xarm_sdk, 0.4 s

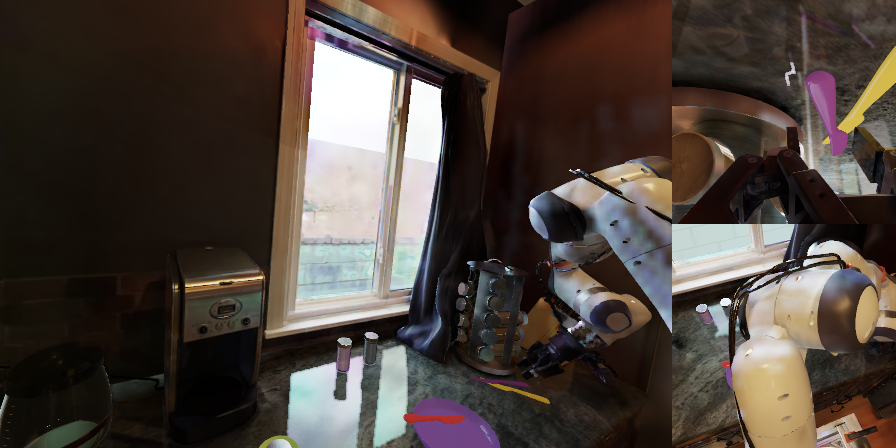R 398 -345 50, 51 41 -76, -64 77 -1, 45. Camera 41 577 528, 86 -51 -10, -50 -86 8
arm.set_servo_cartesian([398.2, -345.4, 50.4, -179.1, 40.9, -139.7])
arm.set_gripper_position(437)

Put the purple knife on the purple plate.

arm.set_servo_cartesian([398.5, -346.2, 47.9, -180.1, 40.7, -140.6])
arm.set_gripper_position(434)
